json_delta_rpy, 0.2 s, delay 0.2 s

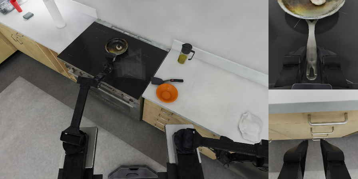R 32 -607 115, 52 -33 -79, -52 -85 1, 23. L 695 161 238, 84 -7 -54, -8 -100 0, 20. Camera -134 -35 1269, 47 1 -88, 0 -100 -2

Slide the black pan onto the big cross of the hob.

{"left": {"position": {"x": 0.4, "y": 0.8, "z": -0.7}, "rotation": {"roll": 0.5, "pitch": 0.1, "yaw": 0.1}, "grip": 0.62}}
